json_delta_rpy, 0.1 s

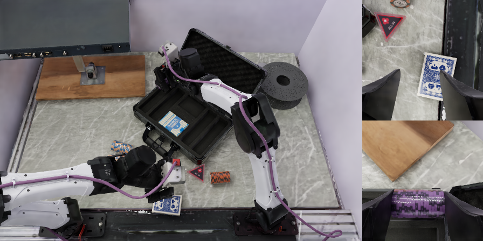R 516 28 120, 61 67 -42, 75 -66 3, 67. L 95 1 105, 6 -78 -63, -100 -6 -3, 57. Camera -180 -10 958, 51 -3 -86, -1 -100 2

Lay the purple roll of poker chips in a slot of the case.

{"right": {"position": {"x": 0.0, "y": 0.0, "z": 0.3}, "grip": 0.61}, "left": {"grip": 0.65}}
